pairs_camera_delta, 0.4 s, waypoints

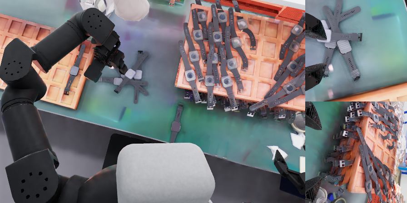R 481 159 873, -12 -68 72, 99 -15 2, 92. L -157 -141 1072, -2 23 97, -86 -50 10, 48. Camera 1122, 0 -18 -98

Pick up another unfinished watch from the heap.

L: position x=+57 y=-1 z=+11 rotation rx=-1.0 ry=+0.5 rz=+4.9 grip=+1
